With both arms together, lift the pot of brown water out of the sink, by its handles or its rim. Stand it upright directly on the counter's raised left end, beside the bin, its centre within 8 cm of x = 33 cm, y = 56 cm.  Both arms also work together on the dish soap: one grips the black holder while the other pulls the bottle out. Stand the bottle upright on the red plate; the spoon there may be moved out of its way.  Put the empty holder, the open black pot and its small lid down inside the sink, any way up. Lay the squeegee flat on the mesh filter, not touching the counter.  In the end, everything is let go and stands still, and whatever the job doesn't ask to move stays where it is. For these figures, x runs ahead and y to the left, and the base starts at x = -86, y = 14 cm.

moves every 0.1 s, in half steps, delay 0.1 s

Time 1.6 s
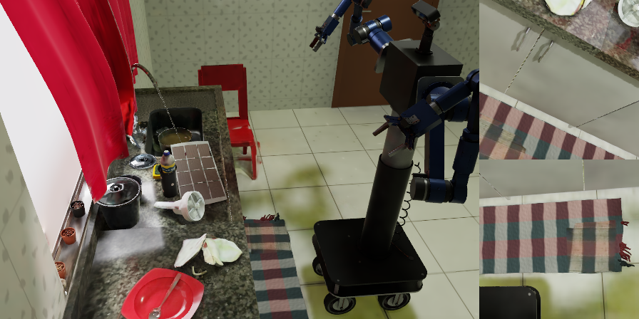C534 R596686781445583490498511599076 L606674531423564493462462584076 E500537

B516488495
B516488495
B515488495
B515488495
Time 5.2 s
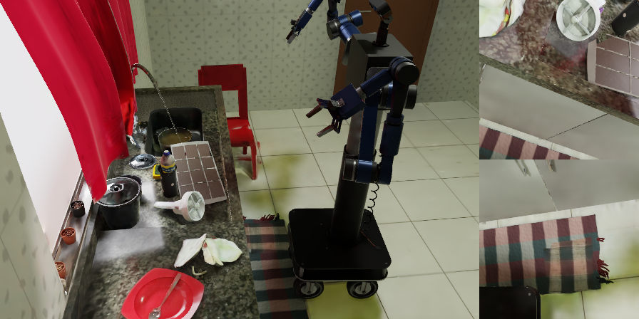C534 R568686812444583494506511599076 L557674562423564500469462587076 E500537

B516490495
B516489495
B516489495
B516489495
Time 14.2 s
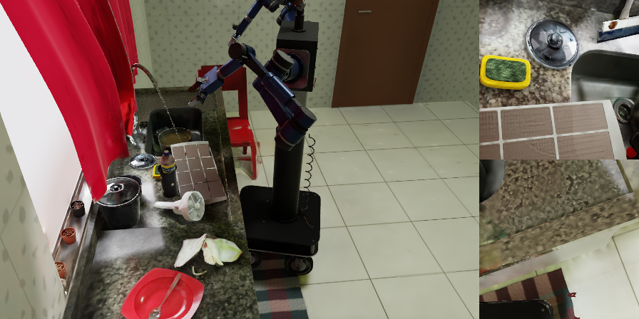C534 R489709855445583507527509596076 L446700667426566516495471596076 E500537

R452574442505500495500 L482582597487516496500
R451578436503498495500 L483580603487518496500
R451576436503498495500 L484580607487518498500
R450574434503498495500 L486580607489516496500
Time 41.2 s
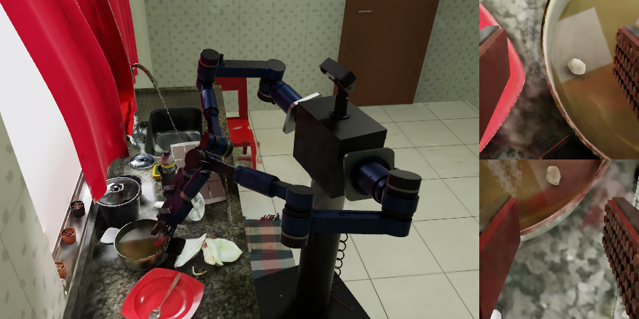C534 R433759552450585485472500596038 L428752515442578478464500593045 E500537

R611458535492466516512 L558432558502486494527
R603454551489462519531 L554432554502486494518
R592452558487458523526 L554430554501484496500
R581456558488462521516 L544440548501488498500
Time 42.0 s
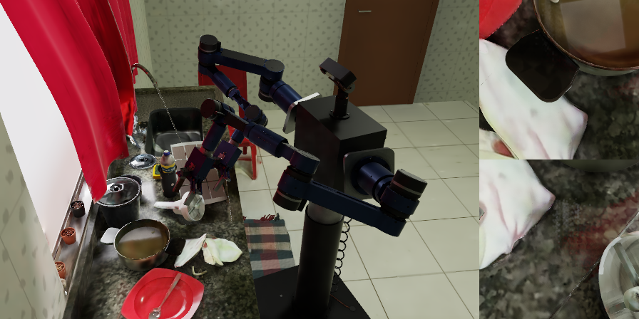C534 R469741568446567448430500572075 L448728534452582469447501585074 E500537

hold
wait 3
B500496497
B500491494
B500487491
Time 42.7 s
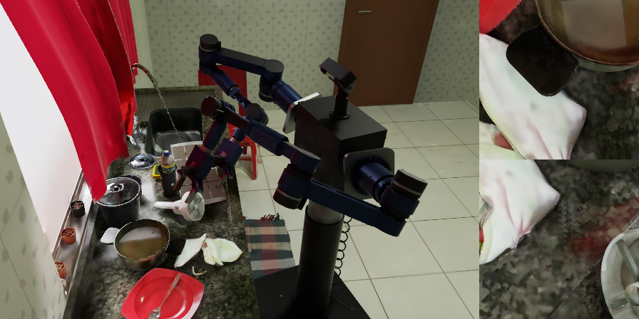C534 R471741569447566447429500570075 L448727535452582469447501585074 E500537

B500484491
B500482489
B500482488
B500482488
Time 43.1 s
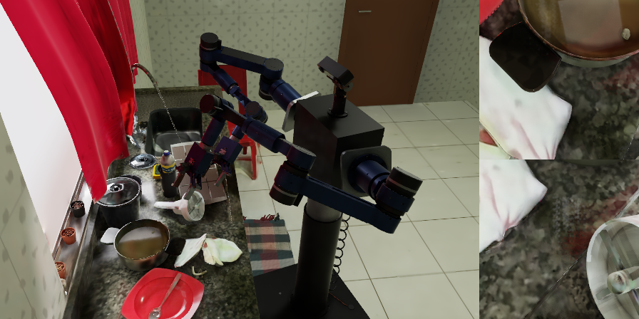C534 R469741574446566447430500571075 L447727540452582470448501585074 E500537

B500482488
B500482488
B500482488
B500482488
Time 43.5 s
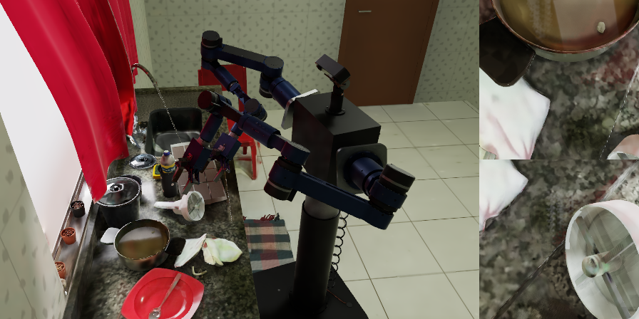C534 R468741582445566449432500573075 L444727549451582471450501587074 E500537

B500482488
B501482488
B501482488
B501482488
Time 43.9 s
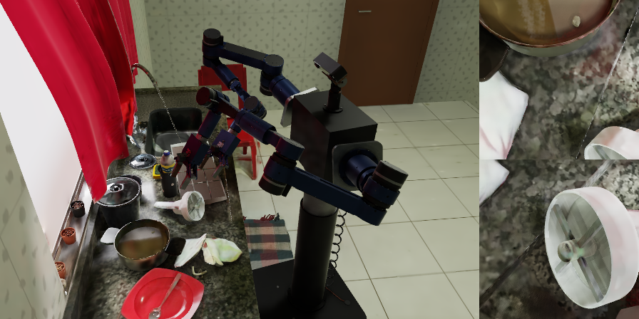C534 R466741589444566450433500575075 L442727556450582472452501588074 E500537

B501482488
B501482487
B502482487
B502482488
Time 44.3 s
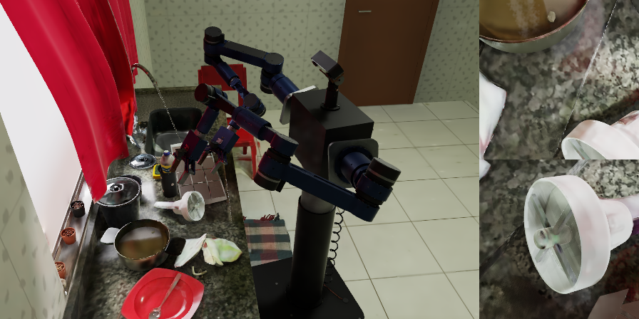C534 R465741596443566451435500576075 L440727564450582473454501589074 E500537

B502482488
B501482488
B501482488
B501482488
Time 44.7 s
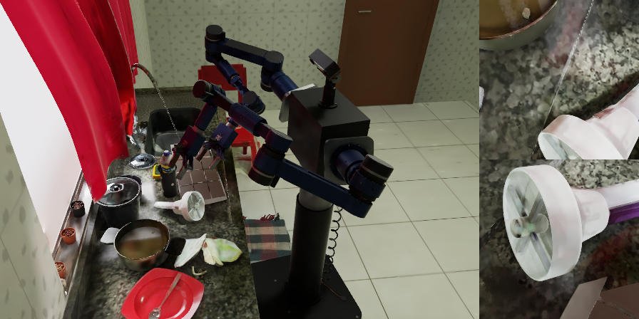C534 R464741603442566453437500578075 L438727571449582475456501590074 E500537

B502482488
B502482488
B502482488
B502482487
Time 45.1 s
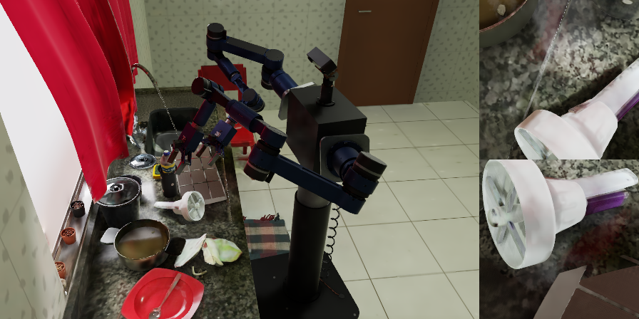C534 R462741610441566454439500579075 L436727579449582476458501591074 E500537

B502482487
B503482488
B503482488
B503482488
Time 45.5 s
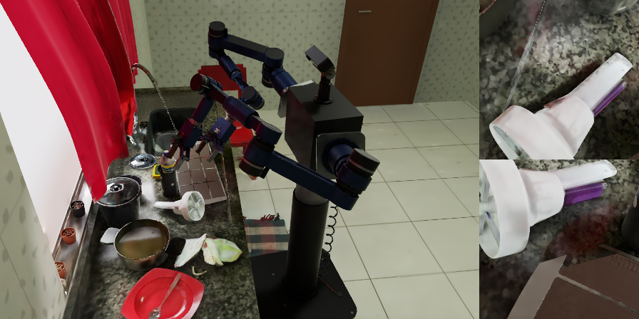C534 R461741617440566455440500580075 L434727586448582477460501592074 E500537

B503482488
B503482488
B503482488
B502482488
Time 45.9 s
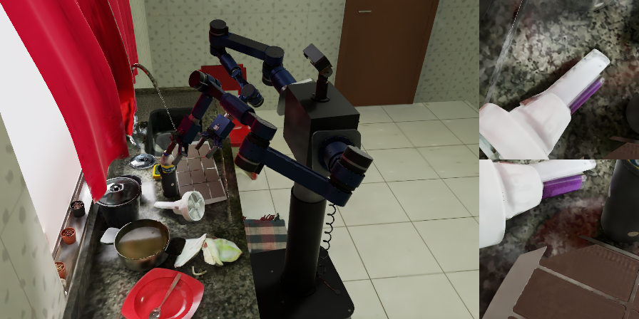C534 R460741623439566456442500582075 L432727593448582478462501592074 E500537

B502482488
B503482488
B503482488
B504482488
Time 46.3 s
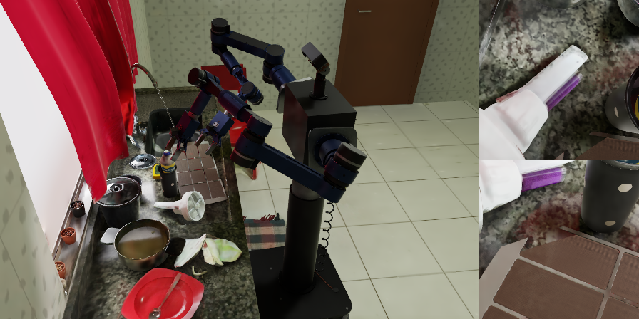C534 R459741631438566458444500583075 L430727601447582479464501593074 E500537

B504483488
B504483488
B504483488
B504482488
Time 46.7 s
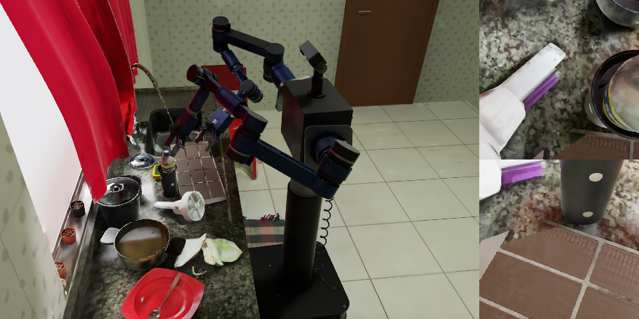C534 R458741637437566459446500584075 L429727608447582480466501594074 E500537

B504482488
B504482488
B504482487
B504482488
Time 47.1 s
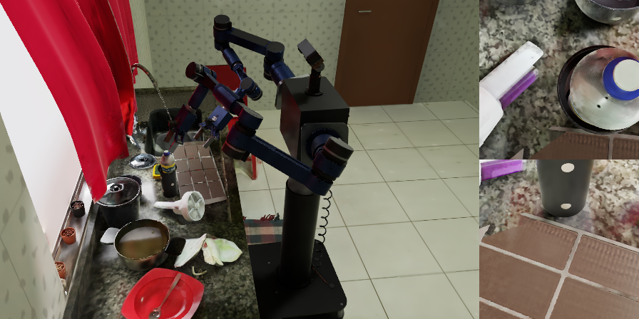C534 R457741643436566461448500585075 L427727615446582481468501595074 E500537

B503482488
B503487491
B502492494
hold
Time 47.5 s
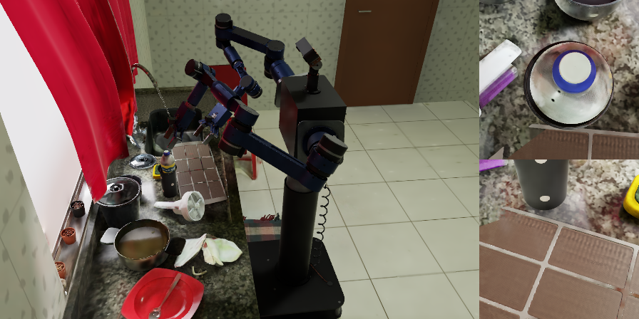C534 R456741650435566462449500586075 L426727623446582483470501595074 E500537

hold
hold
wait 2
R493510493 L500502500
R485520485 L500504502
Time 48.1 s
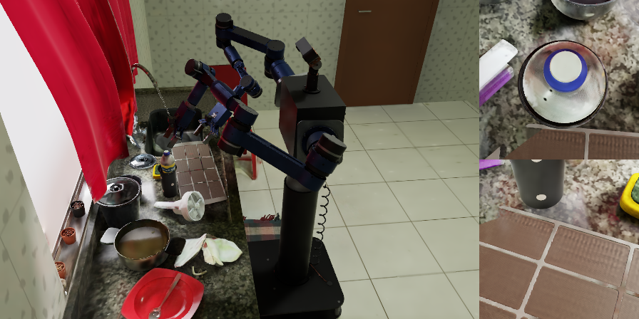C534 R455742650435566462450500587075 L426727623446582483470501596074 E500537

R479536470 L502506502
R470548459 L502508502
R464560453 L500508500
R459566448 L502510502
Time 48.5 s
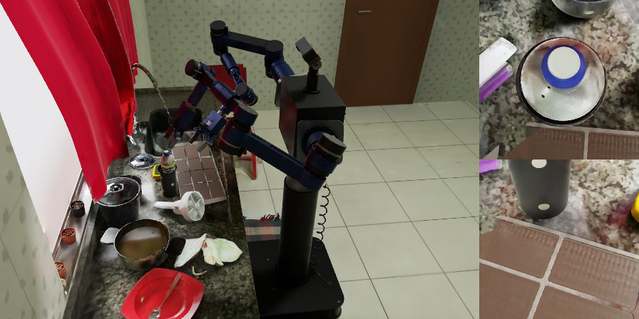C534 R448751642435566462450500587075 L426729624446582483470501595074 E500537

R460558454502502500500 L502508502502502502500
R470550459 L502508502
R481536468 L502506500
R490524481
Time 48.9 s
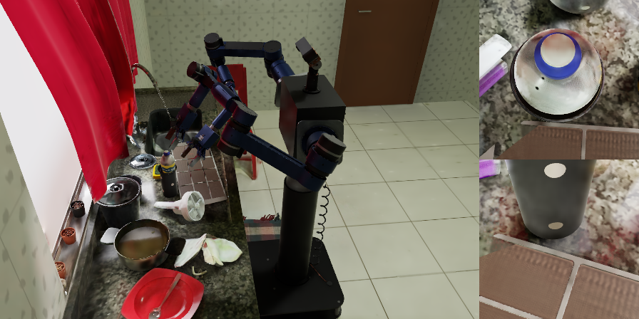C534 R440761634434566464451499587075 L427730624445582484472500596074 E500537

R493512491
hold
hold
hold
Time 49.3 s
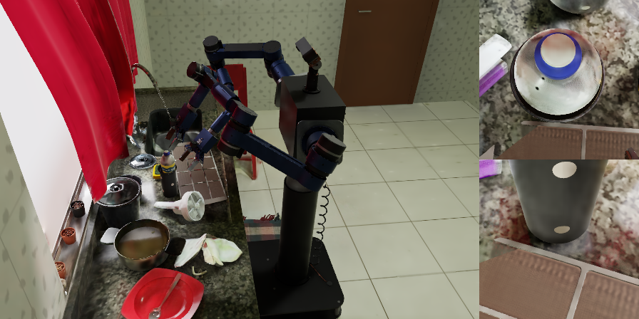C534 R440763633435566463451499587075 L427730624445582484472500596074 E500537

R491508493 L496514498
R479516486 L490526495
R472524481 L487544493
R468528479 L483556492
R468526479 L488556495
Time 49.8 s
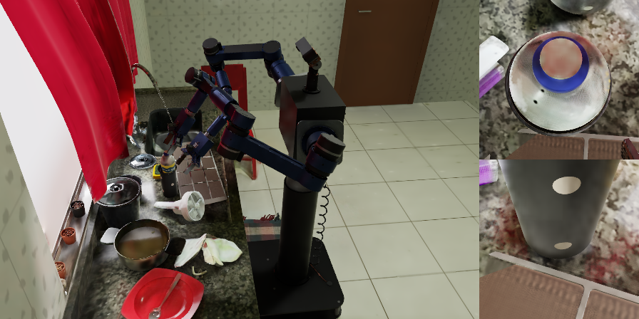C534 R434767629435566463451499587075 L423739623445582484471499596074 E500537

R470522481 L494552497
R475516486 L496548498
R479512488 L500544498
R483508488 L502536500
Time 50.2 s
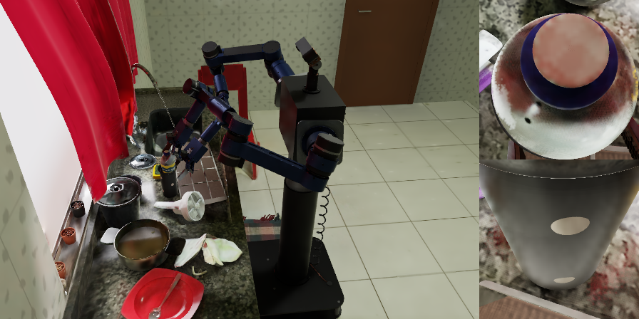C534 R428771625434566463451499587075 L422749622445582484471499596074 E500537

R485506491 L500530500
R490504495500500500478 L500516500498500498468
R498502498500500500478 L502504500498500498468
R500500500500500500481 L500500500500500500476
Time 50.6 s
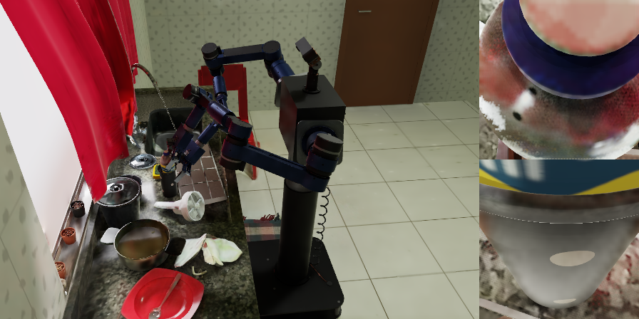C534 R426772624434566463451499587072 L422753622446582483471500596059 E500537

R500500500500500500481 L500500500500500500485
R502500500500500500481 L500502500500500500485
R500500500 L500500500500500500485
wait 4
L500486500
L500470500
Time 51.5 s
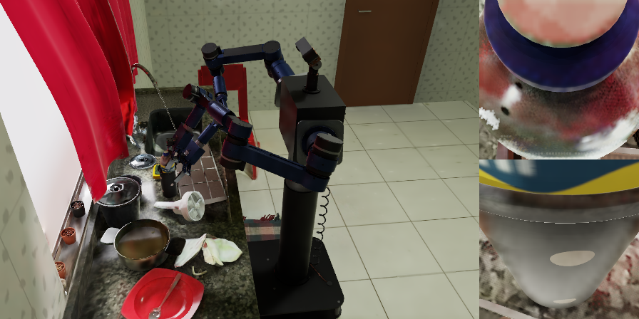C534 R426772624434566463451499587072 L422752622446582483471500596058 E500537

L500444500
L500426500
L498404502
L498390502
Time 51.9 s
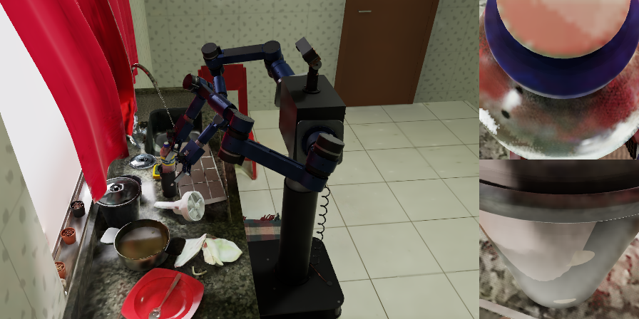C534 R426772624434566463451499587072 L423737623446583483472501596058 E500537

L498386502
L498386502
L501402494
L501416484
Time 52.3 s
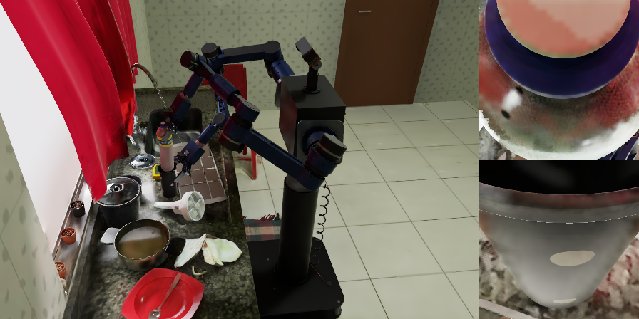C534 R426772624434566463451499587072 L422716622446583483471501596058 E500537

L504446456502498502490
L508474430
L515492403498498500490
L517500383500496500490
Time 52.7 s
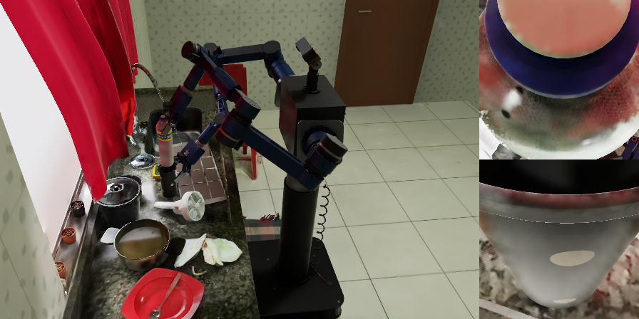C534 R426772624434566463451499587072 L425706609446582483470500595058 E500537

L517504375500496500490
L516502369500494500490
L516502373
L516502373500496500490
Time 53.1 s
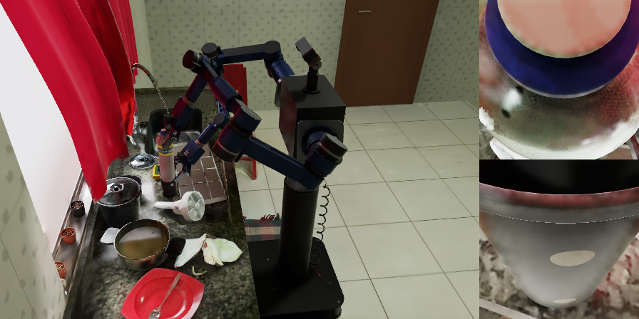C534 R426772624434566463451499587072 L429707582446582481467500595058 E500537

L516502371500494500490
L518504373
L514500369502494500490
L518502373502494500490
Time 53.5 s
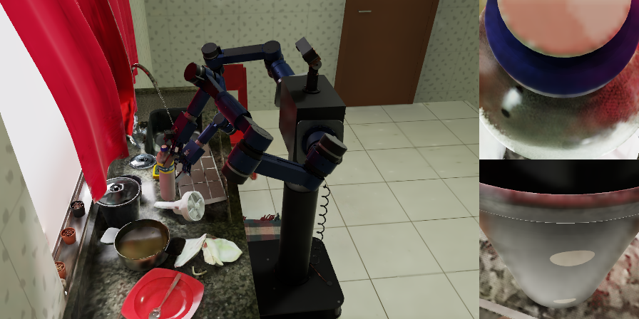C534 R426772624434566463451499587072 L433707554447582479464500593058 E500537

L518504373500494500490
L516502369500492500490
R500486500 L518502373
R500470500 L519504373502494500490
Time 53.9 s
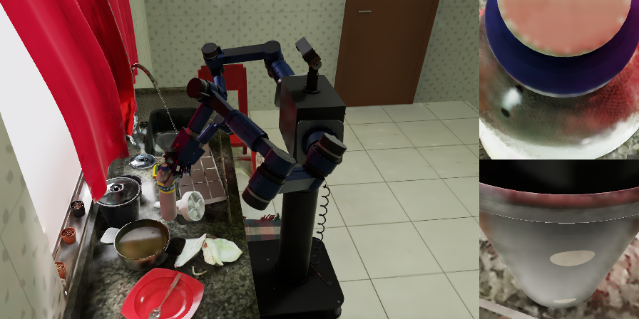C534 R426771624435566463451499587072 L437708527448582477462501592058 E500537

R496440500 L518504369502492500490
R494420499 L518504371
R491414505 L520510369502492500490
R493414511498504500490 L522516371502488500490
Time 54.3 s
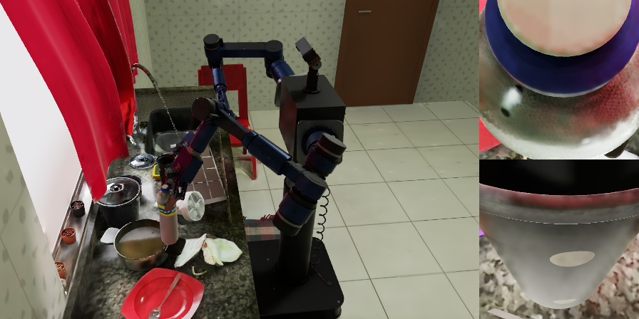C534 R425756625435566463451499587072 L441709500448582476458500591058 E500537

R489432531498510500490 L519538381502486500490
R488450549500514502490 L518560387502484500490
R490468543500512502490 L518570407500482498490
R495484530500508500490 L515572427500482498490
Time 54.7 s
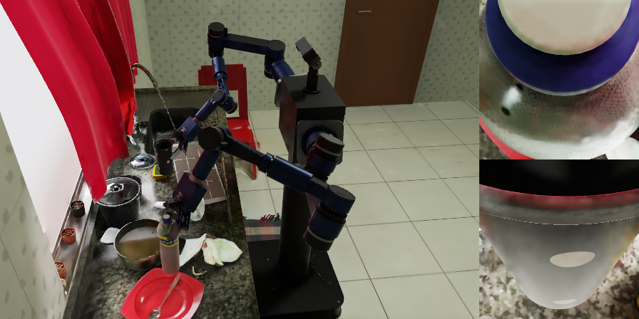C534 R423745633432566469458500591072 L444720476451582471448500585058 E500537

R497494516 L510554453500488500490
R500498504 L511538471498492498490
L505518486
L502504496
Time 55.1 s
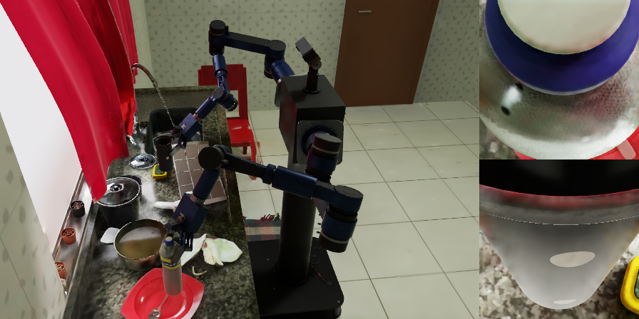C534 R423744635431566470460499591072 L446729469454582467443501582058 E500537

L500500500
hold
R501502512500508500490 L500518500
R502504524500518500490 L500536500
R504506547500532500490 L502558498
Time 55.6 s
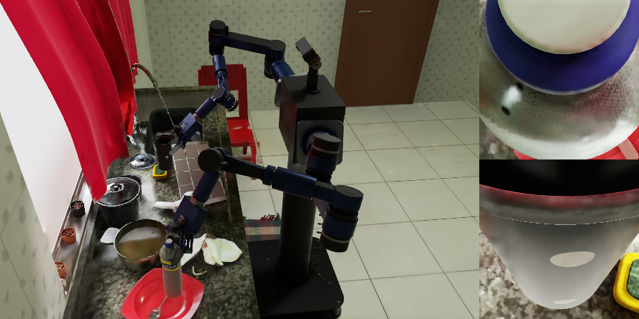C534 R423744638429566475467500594072 L445732469453582467443500582058 E500537

R506510567500544500490 L504574498
R504512591500548500490 L500562500
R502514613500550500490 L496550502
R497512620502544500490 L488530505
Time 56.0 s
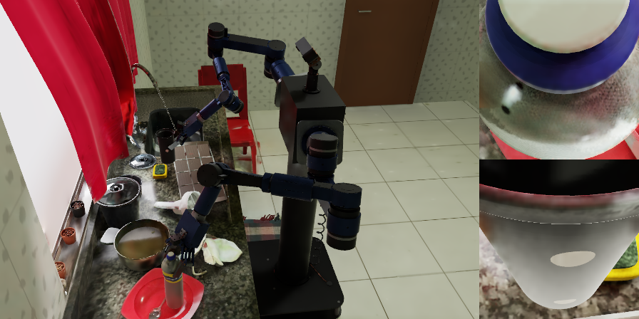C534 R423746658425566502504500600072 L445744469453582467443500582058 E500537

R495514620502536500490 L485514507
R491512624500530500490 L485508509
R489512624500526500490 L485508509
R485510627500524500490 L491504505500498500518
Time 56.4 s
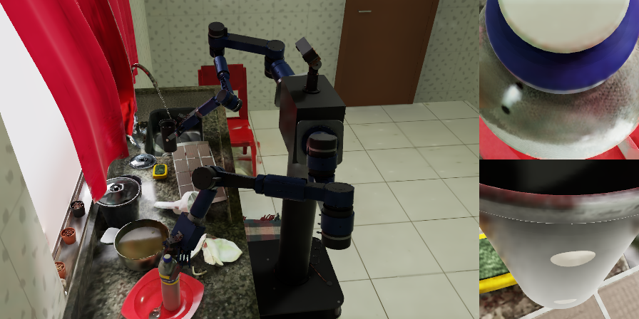C534 R422749681427566519525500597072 L442747471454582467443501582058 E500537

R485510625500520500490 L498502502500500500518
R484508629500518500490 L500500500500500500515
R484508631500518500490 L500500498500500500505
R484510629502520500490
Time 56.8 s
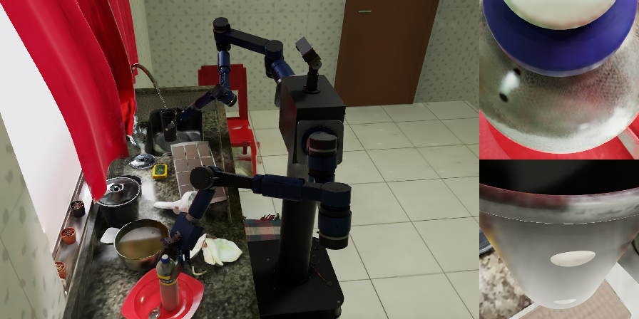C534 R419751708431566529539500592072 L441747471454582467443501582074 E500537

R484510631502520500490
R487510627500518500490 L508488505
R486510629500520500490 L513474509
R486510633502522500490 L521454516
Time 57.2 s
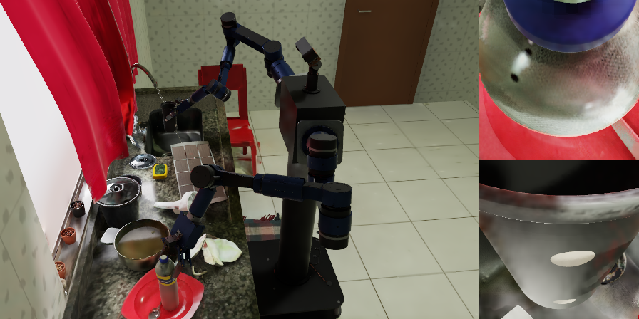C534 R416753738436566540553500585072 L443744472454582467443501582074 E500537

R486512627500520500490 L528438523
R486514627500520500490 L530426525
R486516629502520500490 L530416527
R487518627502522500490 L526418524
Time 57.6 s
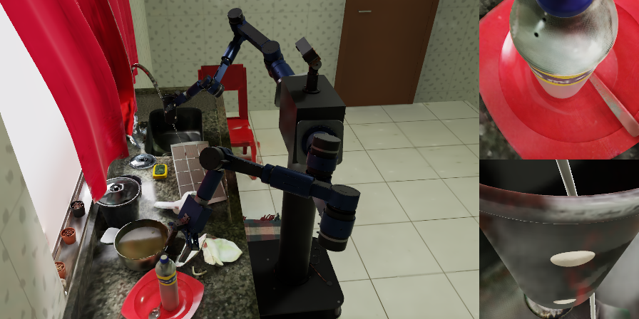C534 R412757765443566549565500576072 L450729477454583467443501582074 E500537

R489518625500522500490 L526428520
R489522623500522500490 L516446518
R487524623500522500490 L507464513
R486542613500520500490 L504484504
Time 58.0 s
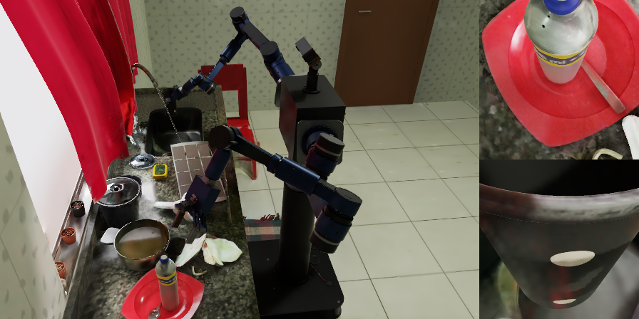C534 R409761792451566557576500565072 L455718480454582467442501582074 E500537

R488556605502520498490 L500496502
R493580578502514498490
R493596558500510500490
R497604532500506498490
